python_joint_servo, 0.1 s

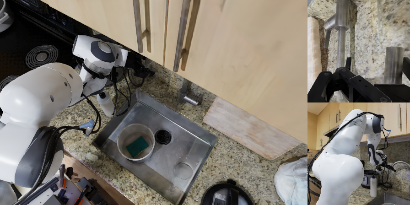R joints 5 26 17 -101 -80 129 112, 747 129 396, 62 -52 -59, 63 78 -2, 80. Camera 328 -242 1135, 34 29 -89, 65 -76 0
arm.servo_j([0.091, 0.458, 0.297, -1.754, -1.388, 2.247, 1.946])
arm.gripper.move(0.080)

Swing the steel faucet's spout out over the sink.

arm.servo_j([0.026, 0.288, 0.297, -1.976, -1.378, 2.370, 1.977])
